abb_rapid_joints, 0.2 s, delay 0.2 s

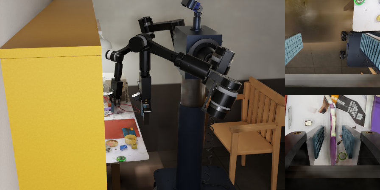R joints -15 49 -88 75 73 28, 447 -242 25, 13 4 -99, 35 -94 1, 29. L joints -21 8 -110 80 -109 150, 325 434 257, 0 1 -100, 1 -100 -1, 84. Camera 479 1775 866, -10 -93 -34, -99 11 0
T_ROB_R: MoveAbsJ [-15.2,48.7,-88.1,74.5,72.5,28.3], vmax, fine, tool0;
T_ROB_R: g_MoveTo 29.0;
T_ROB_L: MoveAbsJ [-21.5,7.6,-110.1,80.1,-109.3,150.5], vmax, fine, tool0;
T_ROB_L: g_MoveTo 84.4;

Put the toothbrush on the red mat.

T_ROB_R: MoveAbsJ [-15.6,49.3,-87.0,74.8,72.5,27.8], vmax, fine, tool0;
T_ROB_R: g_MoveTo 4.8;
